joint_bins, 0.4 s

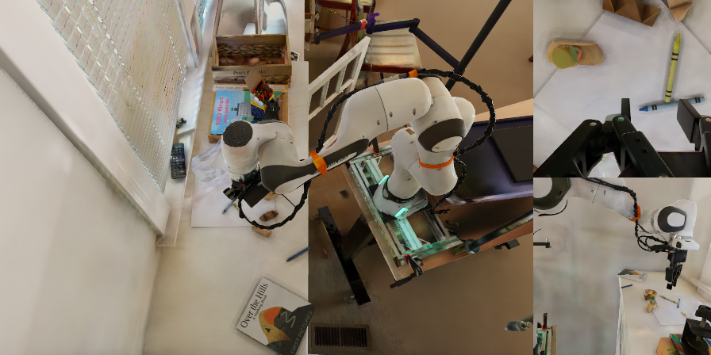R joints 10 6 -17 -101 -1 107 58, 592 -62 97, 0 -3 -100, 90 43 -1, 47. Camera 657 392 1080, -13 -44 -89, -96 29 0

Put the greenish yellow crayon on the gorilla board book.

130 134 130 130 129 132 135 136
